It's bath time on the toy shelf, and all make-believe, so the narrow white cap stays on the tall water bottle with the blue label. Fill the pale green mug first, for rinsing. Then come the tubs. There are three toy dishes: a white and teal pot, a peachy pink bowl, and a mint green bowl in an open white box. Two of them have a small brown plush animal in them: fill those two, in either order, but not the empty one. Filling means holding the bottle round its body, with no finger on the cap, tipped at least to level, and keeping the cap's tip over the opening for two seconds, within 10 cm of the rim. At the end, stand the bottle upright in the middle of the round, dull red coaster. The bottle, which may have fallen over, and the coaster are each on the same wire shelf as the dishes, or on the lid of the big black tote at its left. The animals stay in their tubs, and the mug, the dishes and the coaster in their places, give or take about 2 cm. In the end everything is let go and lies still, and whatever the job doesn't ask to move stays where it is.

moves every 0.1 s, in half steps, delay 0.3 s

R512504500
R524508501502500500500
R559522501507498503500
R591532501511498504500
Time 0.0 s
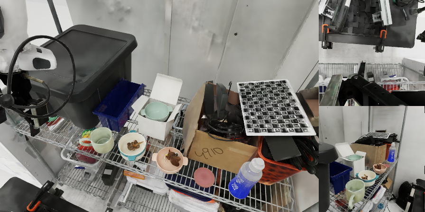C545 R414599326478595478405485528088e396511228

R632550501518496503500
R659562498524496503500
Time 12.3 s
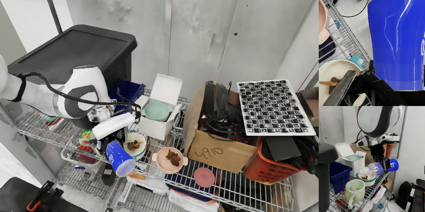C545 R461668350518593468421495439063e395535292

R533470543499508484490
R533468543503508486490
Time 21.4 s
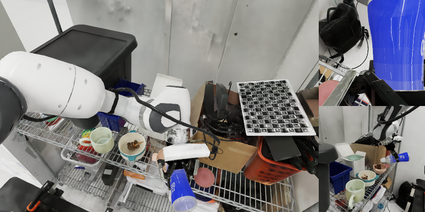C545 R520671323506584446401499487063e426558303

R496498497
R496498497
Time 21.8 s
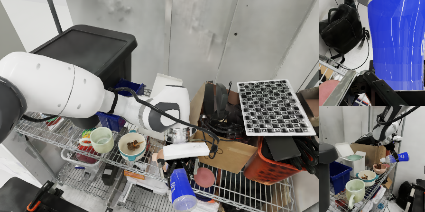C545 R521671323507584446401500487063e426559303

R496500499
R496500499
R496500499
R496500499
R496500499
R496500499
R496500499
R496500499
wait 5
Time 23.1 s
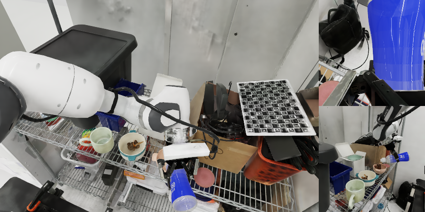C545 R520671322507584446401499487063e426558303

hold
hold
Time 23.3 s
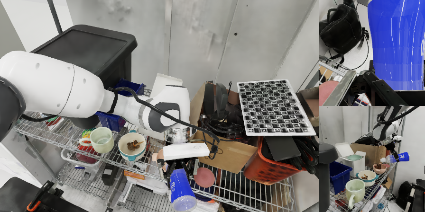C545 R520671323506584446401499487063e426558303

hold
R508500502506500501490
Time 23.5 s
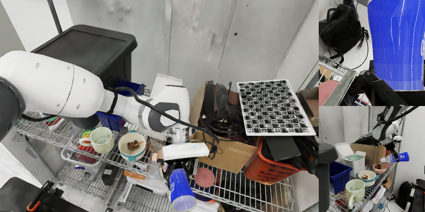C545 R520671323506584446401499487063e426558303

R514500503510500502490
R523502508525500507490
R532504516541498510490
R539504522560498516490
R545500523574498518490
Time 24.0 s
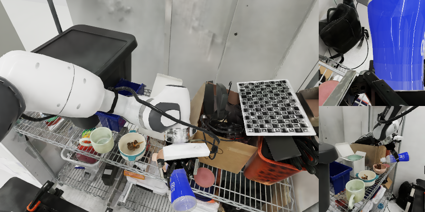C545 R521671323506585447401499487063e426557302

R546498523582500518490
R545496523584500516490
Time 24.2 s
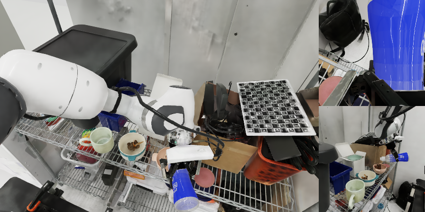C545 R523671324504589455401499488063e429555300

R544496525585502514490
R541498528585504512490
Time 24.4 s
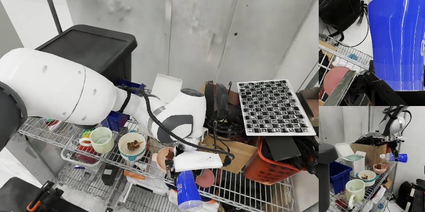C545 R527672326500596472401497488063e433551295

R545500533584504508490
R549502534582506506490
